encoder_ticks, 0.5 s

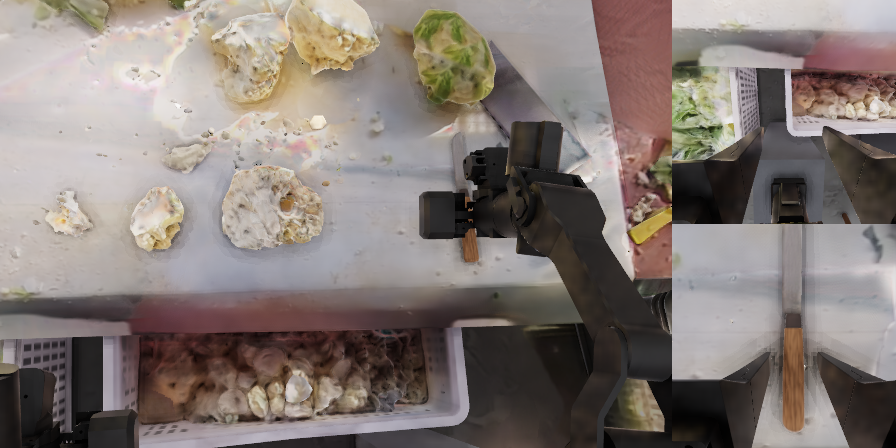R joints -8 112 72 -37 -2 -7, 398 -279 16, 24 0 -97, 0 -100 0, 43. L joints 1 48 42 -70 0 0, 152 234 113, 25 0 -97, 1 -100 0, 56. Camera 204 31 779, 23 -15 -96, -5 -99 14
1960,3317,2866,1632,2026,1963,43,2058,2590,2529,1254,2047,2051,56

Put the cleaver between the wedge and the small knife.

1958,3272,2885,1568,2025,1961,43,2058,2590,2529,1254,2047,2051,56
